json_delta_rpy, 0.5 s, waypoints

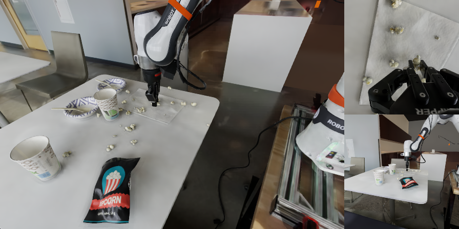R 595 69 32, 0 0 -100, -39 92 0, 21. Camera 173 530 447, 46 -64 -62, -82 -57 -3

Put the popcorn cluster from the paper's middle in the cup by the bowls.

{"arm": {"position": {"x": 59.7, "y": 77.5, "z": 121.1}, "rotation": {"roll": 0.0, "pitch": 0.3, "yaw": -29.2}, "grip": 0.23}}
